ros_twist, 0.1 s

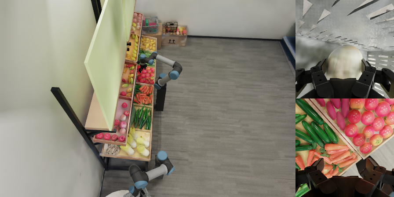R 303 -603 615, 0 -1 -100, -66 -75 1, 85. L 174 1036 80, -54 33 -77, -53 58 62, 65. Camera 146 1296 2679, 2 -56 -83, -100 -5 1

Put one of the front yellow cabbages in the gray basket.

right_twist: {linear: {x: 0.000, y: 0.000, z: 0.000}, angular: {x: 0.00, y: 0.00, z: 0.00}}
right_gripper: {position: 0.085}
left_twist: {linear: {x: 0.000, y: 0.000, z: 0.000}, angular: {x: 0.00, y: 0.00, z: 0.00}}
left_gripper: {position: 0.026}
